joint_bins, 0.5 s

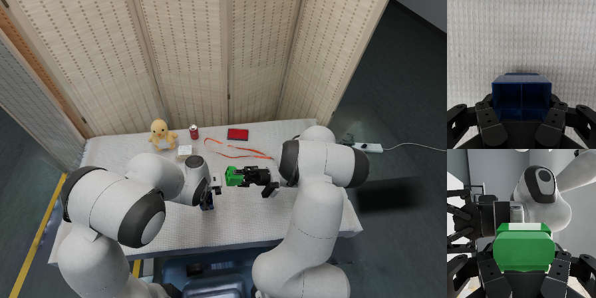R joints -15 30 -3 -132 75 68 63, 413 -108 227, -7 96 26, 2 -26 96, 60. L joints -41 11 10 -147 -13 159 22, 390 22 63, 0 -5 -100, -100 -6 1, 60. Camera -100 -53 1078, 62 -2 -79, -6 -100 -2

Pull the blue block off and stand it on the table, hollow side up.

128 128 128 128 128 128 128 60 128 137 126 129 119 137 135 60
